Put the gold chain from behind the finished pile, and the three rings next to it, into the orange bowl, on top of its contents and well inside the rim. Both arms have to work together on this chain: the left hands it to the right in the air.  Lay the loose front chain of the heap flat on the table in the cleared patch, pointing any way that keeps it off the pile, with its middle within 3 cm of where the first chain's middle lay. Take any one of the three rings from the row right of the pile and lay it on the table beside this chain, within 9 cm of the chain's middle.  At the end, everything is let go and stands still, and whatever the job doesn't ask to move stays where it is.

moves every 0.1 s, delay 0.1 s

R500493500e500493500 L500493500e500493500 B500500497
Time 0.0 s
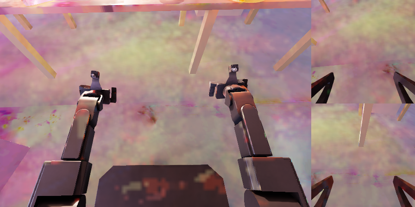C559 R580628355509551586599485499099e585608237 L441635351491556582599515501099e435608235

R502486500e501485500 L499486499e500486500
R502479500e501479500 L499479499e500479500
R501474500e501474500 L500474499e500474500
R501470499e501469499 L499470499e500469500
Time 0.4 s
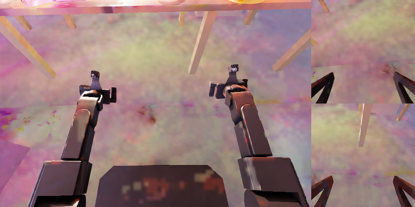C559 R580628355508551586599485499099e585607237 L441634351491556582599515501099e435608235

R501466499e501466499 L500467499e500466500
R500462500e500462500 L500462500e500462500
R499459501e499458500 L500459500e500458500
R500459500e500454499 L499459501e500454500
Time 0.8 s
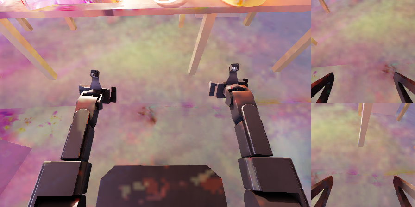C560 R578624350509552585599486498099e583605232 L440630347492557582599514500099e432605231

R501459500e499450499 L499459501e501450499
R502458501e499446498 L499459501e503447499
R502458501e497443498 L499457501e504443499
R501457501e496439498 L499457502e505439499
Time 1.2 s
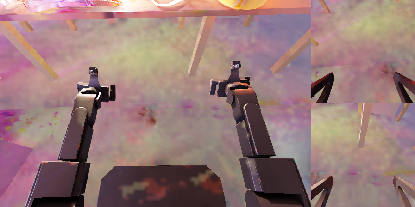C560 R572621356508553585599486500099e580605239 L434628352491557581599514501099e428605236

R501456502e495436498 L499457502e506436499
R501463503e493439498 L500464502e507439499
R501469503e492442498 L499471502e508442498
R502468502e491439497 L499470501e509439498
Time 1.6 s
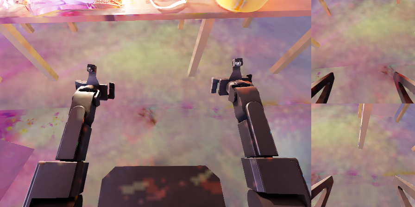C560 R576616349508552585599486499099e584603232 L438622345491557582599514501099e430603229

R502471501e491442497 L499473500e509442498
R502467502e491438497 L499468501e508438498
R502471502e491441497 L499472501e509441498
R502466502e491437497 L499467501e509437498
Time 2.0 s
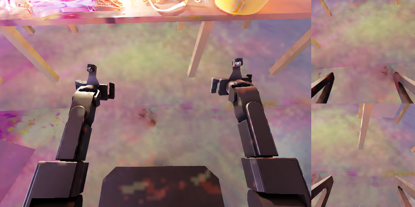C560 R576618351508552585599486500099e585605234 L438624347491557582599514501099e430605231

R502469502e491440497 L498471501e509440498
R502472502e491443497 L499473501e509443498
R502468502e491439497 L498470501e509439498
R502471501e492442497 L498474500e509442498
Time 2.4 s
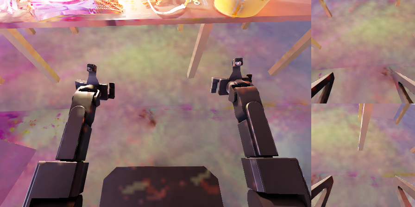C560 R575619351508552585599486500099e584606234 L437625346491556582599514502099e429606230

R502467502e491438497 L498469501e509438498
R502471502e491441497 L498472500e509441498
R502466502e491437497 L498468501e509437498
R502469502e491440497 L498471501e509440498
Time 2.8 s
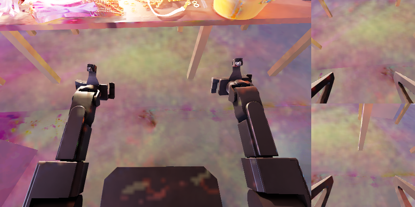C560 R577617350509552585599486499099e584604233 L438623348491557582599514500099e430604232

R502472502e491443497 L499474501e509443498
R502468502e491439497 L498470501e509439498
R502472501e491442497 L498473500e509442498
R502467502e491438497 L498469501e509438498
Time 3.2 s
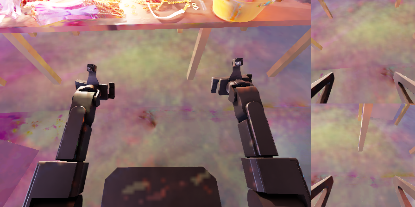C560 R578614350508552585599486499099e586600233 L440619347491556582599514501099e432600231

R502471502e491441497 L498472501e509441498
R502467502e491437497 L499468501e509437498
R502470502e491440497 L498471501e509440498
R502473502e491443497 L499474501e509443498
